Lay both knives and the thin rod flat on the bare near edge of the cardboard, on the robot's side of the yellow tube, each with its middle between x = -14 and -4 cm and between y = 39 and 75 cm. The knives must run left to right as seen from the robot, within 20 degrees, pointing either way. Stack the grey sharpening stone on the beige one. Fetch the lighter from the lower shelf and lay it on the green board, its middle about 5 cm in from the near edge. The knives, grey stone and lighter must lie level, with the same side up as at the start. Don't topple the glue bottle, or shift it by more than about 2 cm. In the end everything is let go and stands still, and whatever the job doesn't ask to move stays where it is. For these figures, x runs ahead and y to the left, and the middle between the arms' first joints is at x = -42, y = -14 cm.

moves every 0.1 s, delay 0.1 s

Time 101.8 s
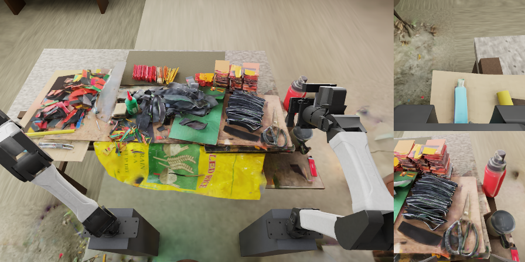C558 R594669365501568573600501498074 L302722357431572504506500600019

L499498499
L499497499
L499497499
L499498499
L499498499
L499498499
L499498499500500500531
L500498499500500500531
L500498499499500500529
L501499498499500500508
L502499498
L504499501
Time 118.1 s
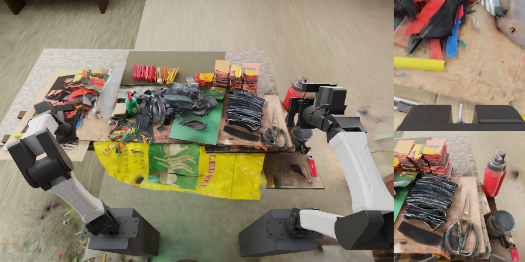C558 R594668365501568573600501498074 L368717363491592537598502519002

L505524489494502497498
L505524489494502497498
L505522490494502497498
L503517492495501498498
L501509496
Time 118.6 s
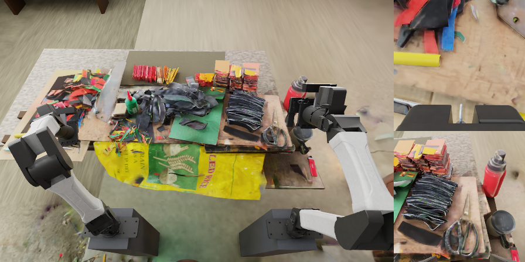C558 R594668365501568573600501498074 L369721361494594534598501517002

L499501499
hold
hold
L499499500500500500524
L499499500500500500524
L499499500500500500520
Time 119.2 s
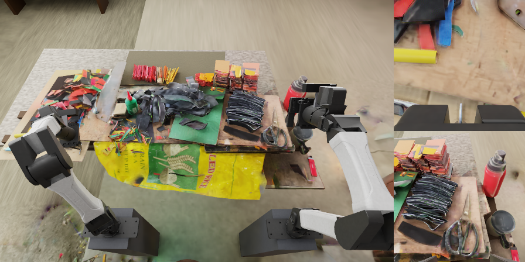C558 R594668365501568573600501498074 L369723361494594533599500517016

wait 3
L500494500
L500490500
L500481501
L500472500
L499461501
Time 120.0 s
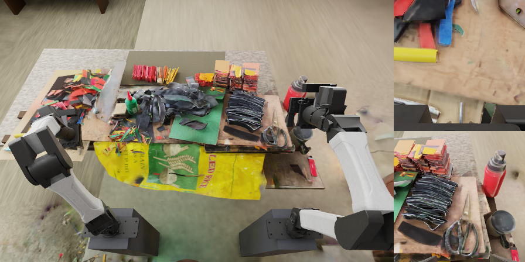C558 R594668365501568573600501498074 L369723360495595532599500517025

L500454500
L507455511503500501500
L514458522505500501500
L519463530507499501500
L525469536508499501500
